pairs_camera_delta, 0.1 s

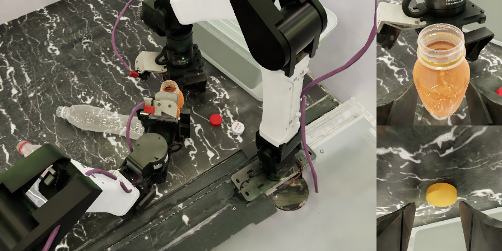R 19 -118 831, 2 48 88, -22 -85 47, 60. L -41 -48 748, 16 -87 47, 99 15 -7, 57. Camera 705, 0 -47 -88

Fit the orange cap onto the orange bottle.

R: position x=-3 y=+2 z=+10 rotation rx=+0.9 ry=-1.0 rz=+0.5 grip=-1 | L: grip=-10
